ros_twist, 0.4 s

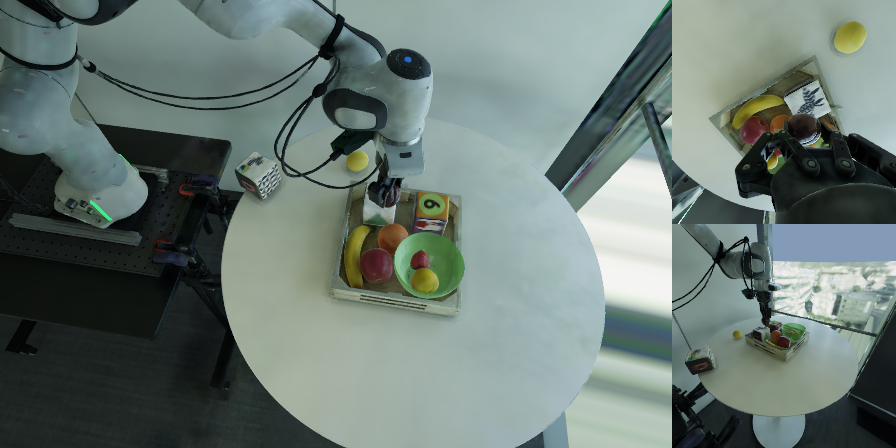R 670 55 136, 2 0 -100, 48 88 1, 57. Camera 638 -479 874, -8 51 -86, 99 17 1

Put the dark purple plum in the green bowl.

twist: {linear: {x: 0.085, y: -0.114, z: 0.002}, angular: {x: 0.02, y: 0.00, z: 0.08}}
gripper: {position: 0.017}
